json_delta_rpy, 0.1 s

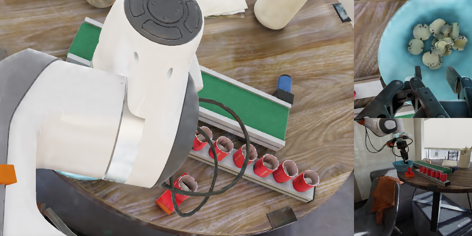R 602 -142 66, 15 -4 -99, 55 83 5, 42. Camera 298 0 711, 40 -34 -85, -14 -94 31

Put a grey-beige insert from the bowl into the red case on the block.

{}
